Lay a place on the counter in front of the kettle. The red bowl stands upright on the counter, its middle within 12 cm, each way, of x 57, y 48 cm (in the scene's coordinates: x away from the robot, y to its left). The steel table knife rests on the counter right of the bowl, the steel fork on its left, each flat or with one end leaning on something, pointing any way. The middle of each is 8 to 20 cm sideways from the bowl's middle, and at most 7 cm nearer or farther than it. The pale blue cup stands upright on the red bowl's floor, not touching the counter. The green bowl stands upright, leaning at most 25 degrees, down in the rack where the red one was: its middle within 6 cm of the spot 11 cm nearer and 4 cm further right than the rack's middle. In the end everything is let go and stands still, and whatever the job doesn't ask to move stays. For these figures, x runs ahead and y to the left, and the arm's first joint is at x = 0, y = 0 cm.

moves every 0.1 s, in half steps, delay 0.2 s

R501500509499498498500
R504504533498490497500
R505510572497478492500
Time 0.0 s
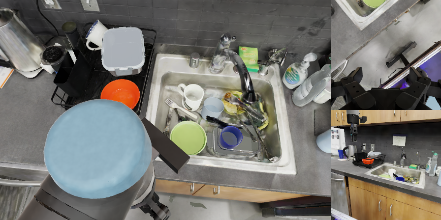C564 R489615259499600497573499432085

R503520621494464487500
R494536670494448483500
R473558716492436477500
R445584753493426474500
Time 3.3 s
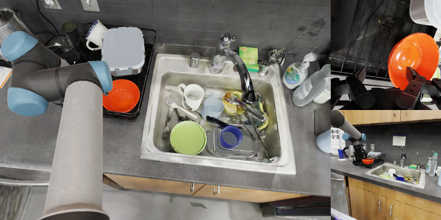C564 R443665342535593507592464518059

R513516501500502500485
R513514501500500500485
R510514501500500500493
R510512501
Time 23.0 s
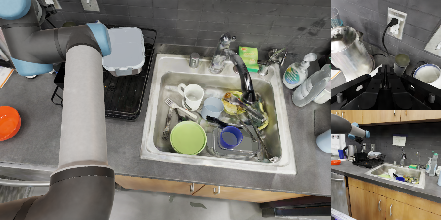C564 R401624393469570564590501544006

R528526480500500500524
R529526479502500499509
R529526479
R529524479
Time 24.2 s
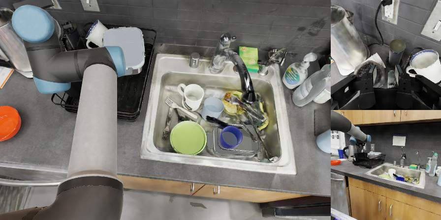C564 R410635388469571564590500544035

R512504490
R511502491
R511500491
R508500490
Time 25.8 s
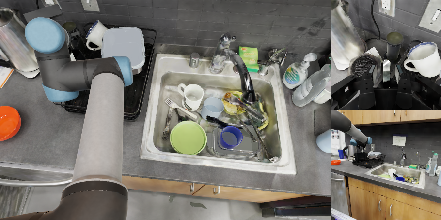C564 R413640386469571564590500544035

R506494494
R504494495
R501492494
R501492494
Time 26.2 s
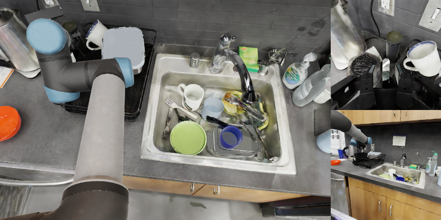C564 R414640385469571564590500544035

R501490494
R500490496
R501490497
R501492497
R500496500
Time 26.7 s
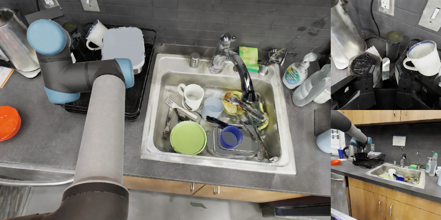C564 R414640385469570564590500544035

hold
hold
hold
hold
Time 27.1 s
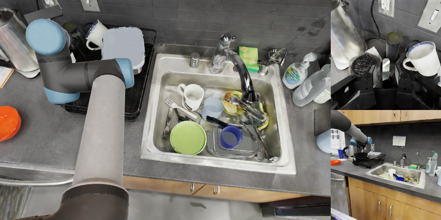C564 R414639385469570564590500544035

R498506504
R495510508
R495514510500502500500
R494518513
R492520514
R492522514
R491522513
R493520511
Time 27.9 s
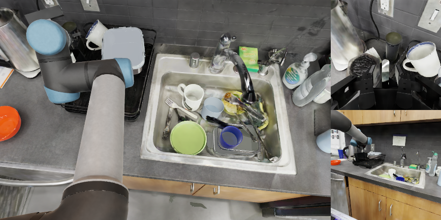C564 R414640386469570565590500543035

R492518510
R494518509
R494516509
R494516509
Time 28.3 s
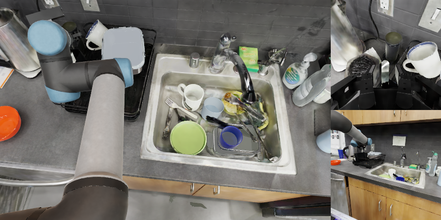C564 R413642387470570565590500543035

R494516509
R493516507
R494516506498502501500
R494514506
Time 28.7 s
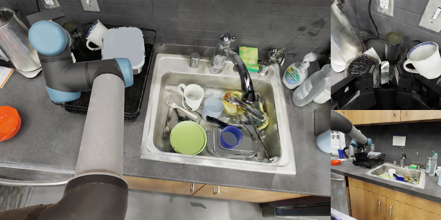C564 R413643388470570565590500543035

R494514506
R494514506
R493514507
R493514507
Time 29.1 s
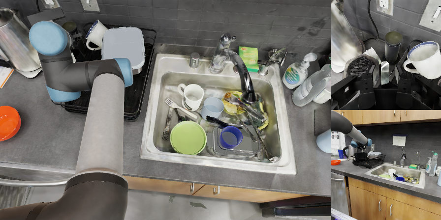C564 R413643389470570565591500542035

R493514507
R494514506
R496512505
R495512503
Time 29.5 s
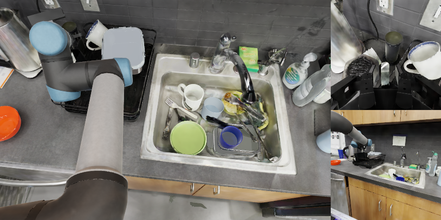C564 R412644389470570565591500542035

R497510502
R497510502
R497508502
R498506501
hold
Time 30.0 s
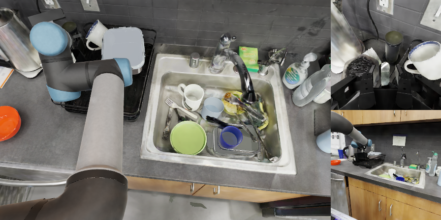C564 R412645390470570565591500542035

hold
hold
hold
hold
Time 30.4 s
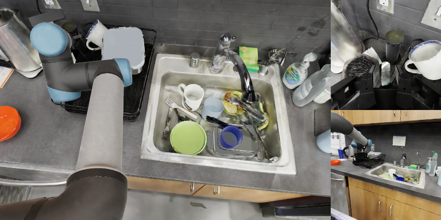C564 R412646390470570565591500542035

R500498500500500500464
R500498500500500500464
R500498500500500500464
hold
R501498497500500500475
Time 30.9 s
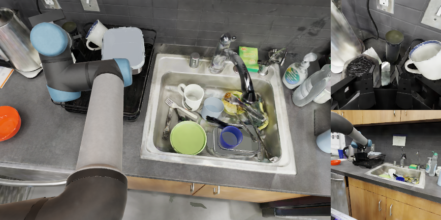C564 R412646390470570565591500542024

R501498497500500500485
R495476508500500500485
R487452517500500500485
R476424525
R464406530
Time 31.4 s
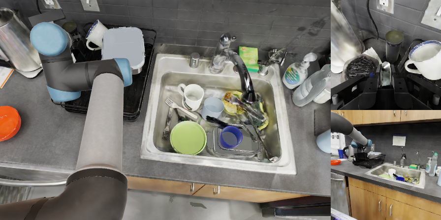C564 R411643391470570565591500542015

R452392528
R441384526
R433388495492504498490
R426396466485510495490
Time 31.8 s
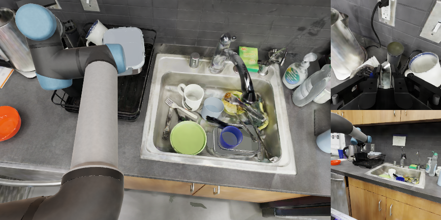C564 R406630394470570565591500542015

R439422456483510496490
R452446454485510495490
R468462461489508498490
R477472467492506498490
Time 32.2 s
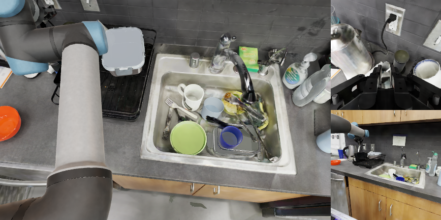C564 R398621390473575561592501538015

R483478473494504499490
R488480477494504499490
R490482480
R491482482
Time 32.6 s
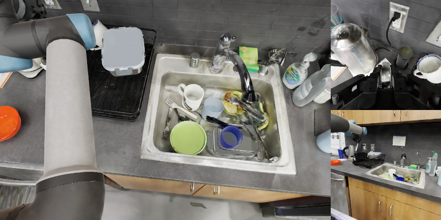C564 R396619387475577559593502537015

R492484484497502499490
R493484485
R493484485497502499490
R494486487
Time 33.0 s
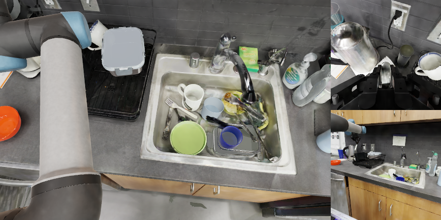C564 R395618385476578558593502536015

R494486487
R495486489497502499490
R496486490
R496486490
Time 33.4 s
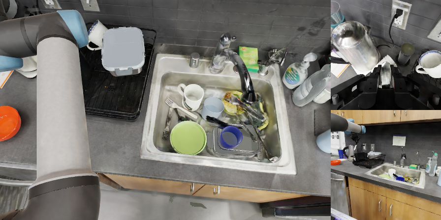C564 R395618384477579557594502535015

R496486490
R496488490
R496488490500502500490
R496488490
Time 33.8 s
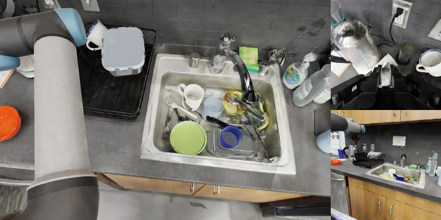C564 R394617383477579557594503534015

R496490490
R496490490497502499490
R496490490
R497490492
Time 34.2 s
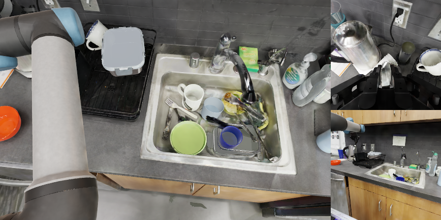C564 R394617382478580556594503534015

R497492495
R498492497
R498492497
R499494498
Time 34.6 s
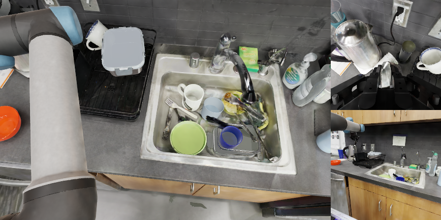C564 R393616381478580556594503533015

R499494498
R500496500
hold
hold
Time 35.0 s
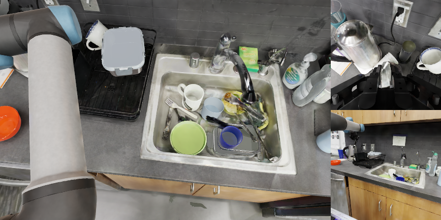C564 R393616381478580556594503533015

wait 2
R491536489491504501490
R471626454471512499490
R449744400444526498490
R452732405446524496490
R462690422457520496490
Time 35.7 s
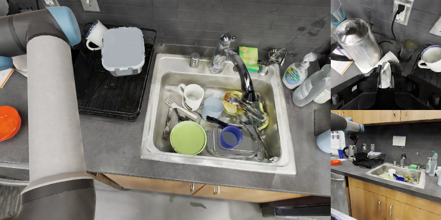C564 R390626377480585549596506529015

R458746377444528490490
R470696401455522493490
R467764343440532484490
R477712370451526486490
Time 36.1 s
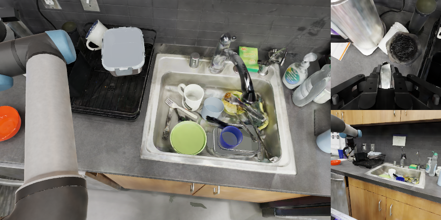C564 R385651364486594533598509517015

R481734339445530480490
R490676376459522483490
R496656384463520483490
R498610418475514487490
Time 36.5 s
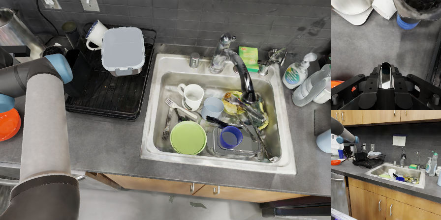C564 R383673350494599516600505505015

R501576445483508492490
R501550468490504495490
R503534482493502497490
R502526489
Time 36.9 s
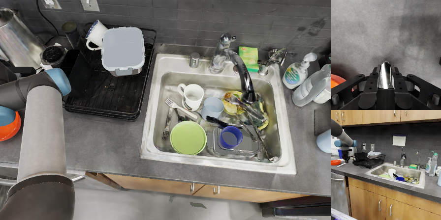C564 R382684341499600507600501500015

R502522492
R503518493
R501512494
R501508497
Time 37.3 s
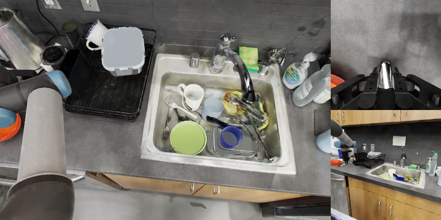C564 R382686340499600506600501499015

hold
hold
hold
hold
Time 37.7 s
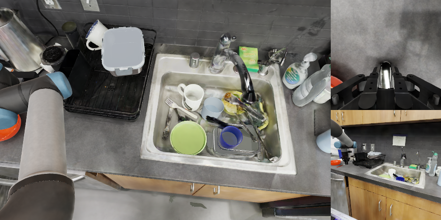C564 R383687339500600505600500499015

R500496500500500500515
R500496500500500500515
R500496500500500500515
R500496500500500500515
R502466499500500500511
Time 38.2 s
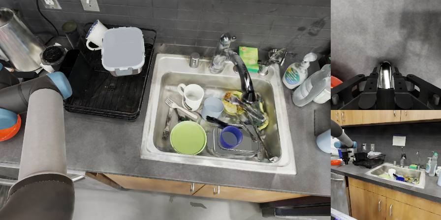C564 R383687339500600505600500499024

R503434498
R523402481
R542376462
R567364438
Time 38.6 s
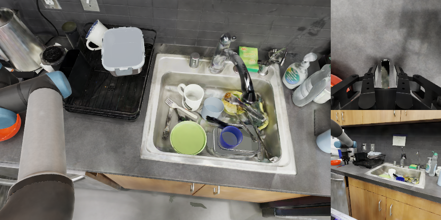C564 R383684338500600504600500499030

R586362419
R571392433
R581394425
R585394420
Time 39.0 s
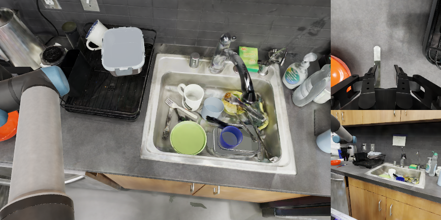C564 R391670331500600504600500499030

R597384410
R577406427
R581402423
R585398418
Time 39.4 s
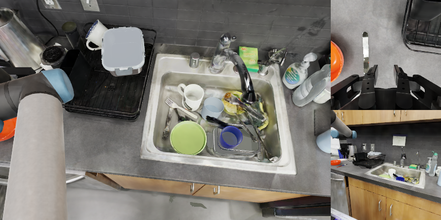C564 R402658320500600504600500499030

R596388409
R577408427
R583402422
R585398418
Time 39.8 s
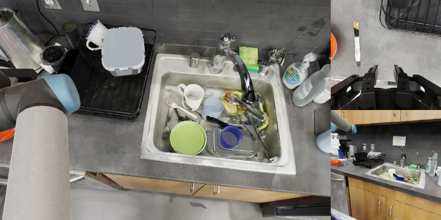C564 R411648311500600504600500499030

R595388407
R576408426
R582404420
R586400415
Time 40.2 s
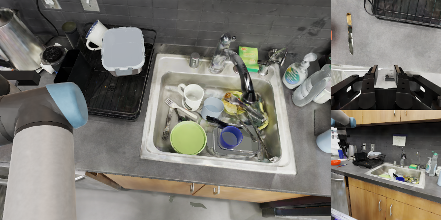C564 R421637302500600504600500499030

R597390406
R578412425
R554436447
R532460468
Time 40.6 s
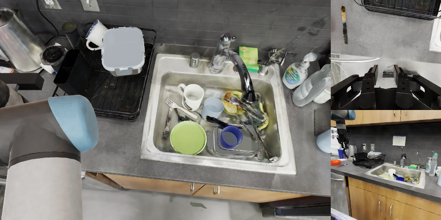C564 R432625291500600504600500499030

R515476483
R508484490
R504488495
R503490498
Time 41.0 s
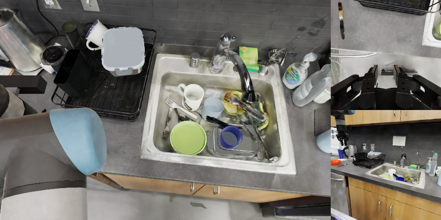C564 R435622288500600504600500499030

R502494499
hold
hold
hold
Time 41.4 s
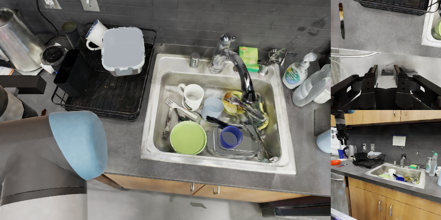C564 R435621288500600505600500499030

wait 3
R509510514
R541536545498504501500
R589576588497510502500
R654624632494518506500
R639610615496516505500
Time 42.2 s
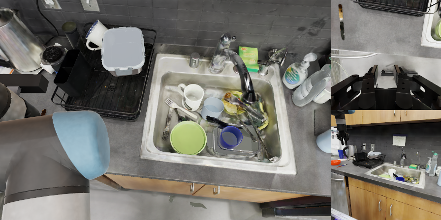C564 R438623291499600505600501499030

R695646632494520506500
R655614596496516505500
R716652605495520508500
R670620575497516507500
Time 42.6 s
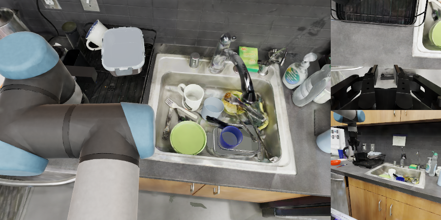C564 R459640308497600503599503490030

R735660576496520509500
R687626552497516507500
R745662544498520511500
R691626526498516508500
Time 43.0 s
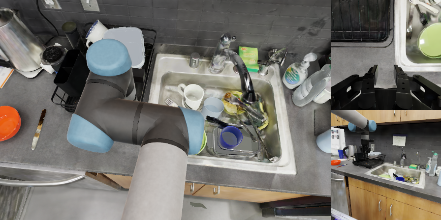C564 R481654316495600502598506483030

R740658509499520510500
R683622500500516507500
R717644481501520509500
R727652463501520509500
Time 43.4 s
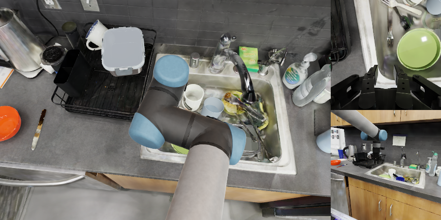C564 R510673319491600503596509475030

R681622464500516507500
R669616457502516506500
R628590459502512506500
R588564470500508504500
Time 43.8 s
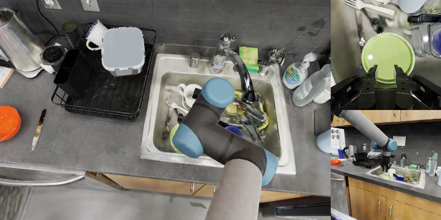C564 R531687316488599504594512469030

R555542479
R529524489
R515514493
R507508496
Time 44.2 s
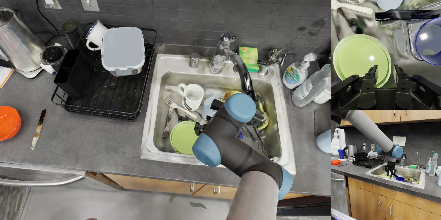C564 R541694313487599505593514466030

R503506498
R502504499
hold
hold
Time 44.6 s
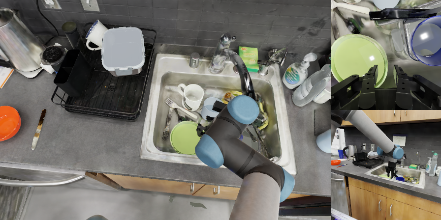C564 R542694312487599505593514466030

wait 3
R498506501
R497512499
R497518499
R494520499
R494522499
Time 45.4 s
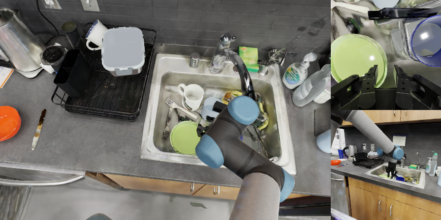C564 R542696312487599504593514466030

R494520499
R496520500
R496518500
R496516500
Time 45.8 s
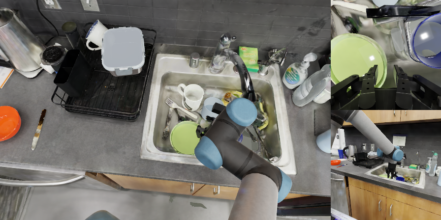C564 R542698312487599505593514466030

R496514500
R494514499
R496512498
R496512498
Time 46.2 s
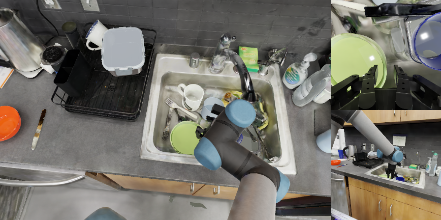C564 R542700312487599505593514466030

R497510499
R497510499
R497510499
R496510500
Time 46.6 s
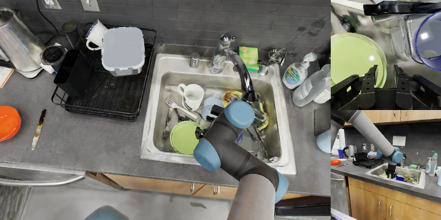C564 R542701312487599505593514466030

R496510500
R496510500
R496510500
R497510499
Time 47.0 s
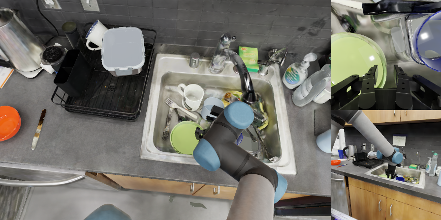C564 R541702312487599505593514466030

R497510499
R497506499
R497504499
R497504499
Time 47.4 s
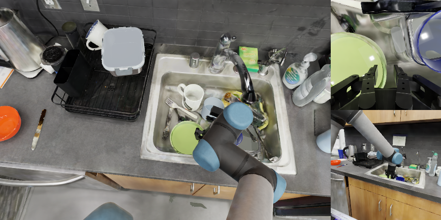C564 R541703312487599505593514466030

hold
hold
hold
hold
hold
